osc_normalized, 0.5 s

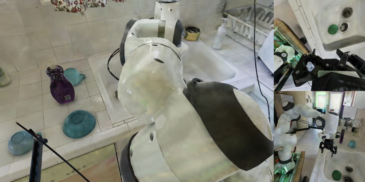R 397 -67 122, -5 -5 -100, 85 -52 -1, 88. Camera -20 378 659, 58 -41 -71, -58 -81 0

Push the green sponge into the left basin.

[0.000, 0.003, -0.009, -0.001, -0.004, 0.001, -1.00]
